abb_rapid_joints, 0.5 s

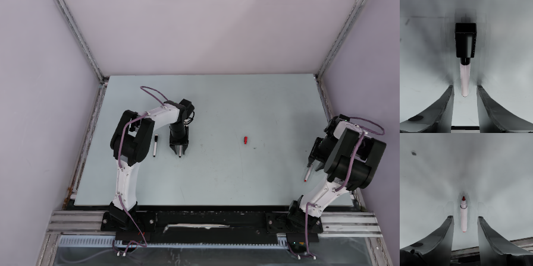R joints -28 101 58 -47 0 2, 226 -429 30, 0 0 -100, -52 -86 0, 31. L joints -27 123 85 -54 1 -26, 306 130 15, -4 1 -100, 0 -100 -1, 26. Camera -178 5 974, 51 3 -86, 1 -100 -3
T_ROB_R: MoveAbsJ [-28.5,101.2,58.4,-46.9,0.3,1.9], vmax, fine, tool0;
T_ROB_R: g_MoveTo 31.1;
T_ROB_L: MoveAbsJ [-27.2,123.5,84.6,-54.3,0.7,-26.4], vmax, fine, tool0;
T_ROB_L: g_MoveTo 26.2;

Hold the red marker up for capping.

T_ROB_R: MoveAbsJ [-28.0,103.2,54.5,-41.9,0.3,2.4], vmax, fine, tool0;
T_ROB_R: g_MoveTo 32.4;
T_ROB_L: g_MoveTo 27.1;
